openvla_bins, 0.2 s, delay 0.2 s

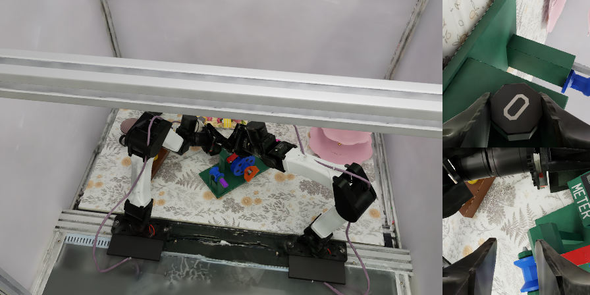R 26 -10 1340, -54 -29 79, 78 17 60, 31. L 23 -9 1523, 85 -1 53, 34 -75 -56, 35. Camera 1262, 0 -62 -78

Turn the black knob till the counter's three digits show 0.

128 128 128 128 128 128 96 127 130 130 134 138 122 71
